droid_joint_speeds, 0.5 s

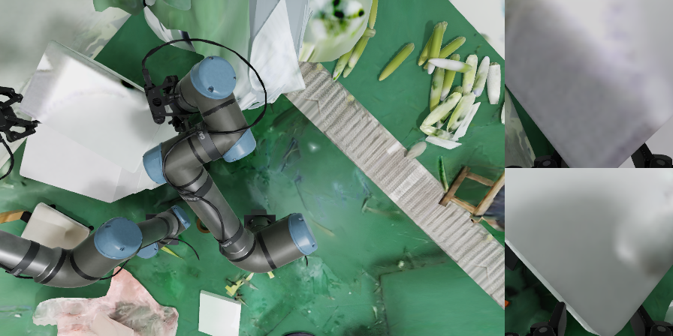R joints -64 -107 -43 -111 122 -78, 535 21 825, -10 56 -82, 96 26 6, 60. L joints -51 -101 -42 -125 70 110, 533 388 826, 22 -29 -93, -94 -33 -12, 58. Camera 452 -213 1565, -10 0 -99, 1 -100 0

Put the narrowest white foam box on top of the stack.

[0.08, -0.02, 0.04, 0.00, -0.01, 0.06, 0.43, 0.11, 0.02, 0.00, -0.04, 0.00, 0.06, 0.45]
